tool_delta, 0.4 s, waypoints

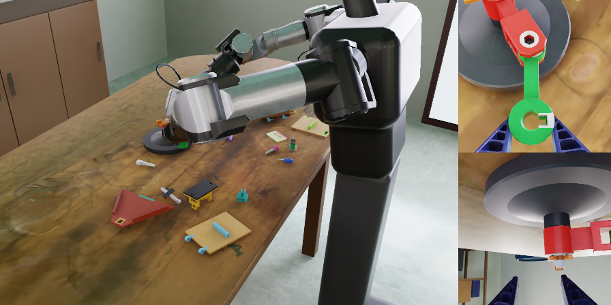R -157 684 1423, -69 63 -36, 46 -1 -89, 35. L -139 721 1259, -16 71 69, 97 0 23, 32. Camera 788, 0 51 86, 100 0 0

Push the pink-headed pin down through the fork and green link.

R500500500500500500501 L502500500500500500512
